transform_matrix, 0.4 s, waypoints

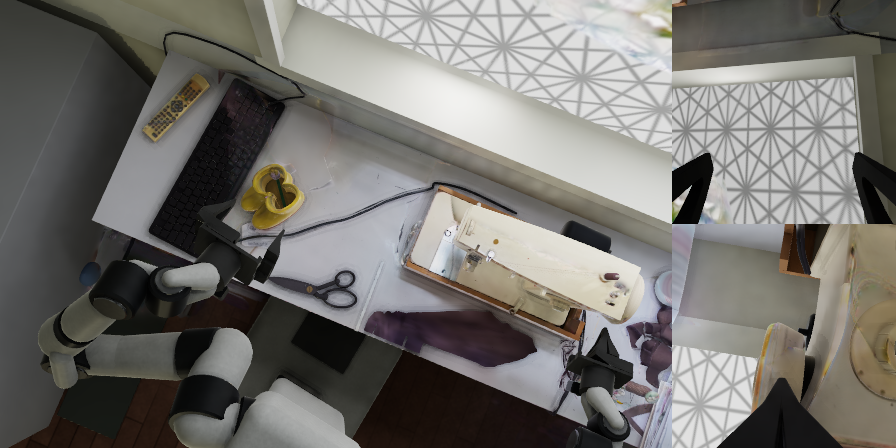R 449 -424 215, 87 8 -49, -18 97 -15, 0. L 275 245 449, 78 -1 -62, 1 100 0, 89. Camera 266 96 1349, 8 4 -100, 52 -85 1
right matrix: -0.466 -0.178 0.867 0.449 -0.218 0.972 0.083 -0.424 -0.857 -0.150 -0.492 0.215; gripper: 0.000
left matrix: -0.624 0.010 0.781 0.275 0.004 1.000 -0.009 0.245 -0.781 -0.002 -0.624 0.449; gripper: 0.089

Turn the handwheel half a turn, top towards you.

right matrix: -0.491 -0.174 0.854 0.456 -0.217 0.973 0.074 -0.428 -0.844 -0.149 -0.515 0.236
